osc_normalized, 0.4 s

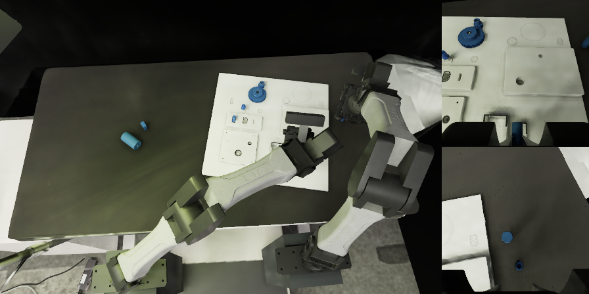R 390 -422 55, 44 -19 -88, -41 -91 0, 40. L 297 -232 63, 69 -15 -71, -21 -98 0, 12. Camera -20 -8 877, 40 -2 -92, -9 -100 -1

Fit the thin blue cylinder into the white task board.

[-0.001, 0.003, -0.003, 0.000, 0.000, 0.000, -0.08, 0.002, 0.001, -0.005, -0.004, 0.000, 0.003, 1.00]
